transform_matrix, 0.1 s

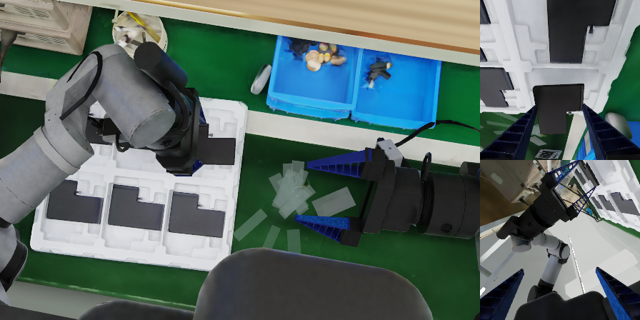R 252 -50 185, 0 100 1, -62 0 -79, 103. L 320 121 50, 0 -22 -97, 99 10 -3, 66. Camera 137 26 1137, 15 2 -99, 16 -99 0
right matrix: 0.786 -0.618 -0.003 0.252 0.006 0.002 1.000 -0.050 -0.618 -0.786 0.005 0.185; gripper: 0.103
left matrix: -0.100 0.995 -0.003 0.320 0.970 0.097 -0.224 0.121 -0.222 -0.025 -0.975 0.050; gripper: 0.066

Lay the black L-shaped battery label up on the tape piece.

right matrix: 0.788 -0.615 -0.004 0.253 0.004 -0.001 1.000 -0.041 -0.615 -0.788 0.002 0.184
left matrix: -0.146 0.989 -0.002 0.309 0.924 0.136 -0.358 0.117 -0.354 -0.054 -0.934 0.062; gripper: 0.054
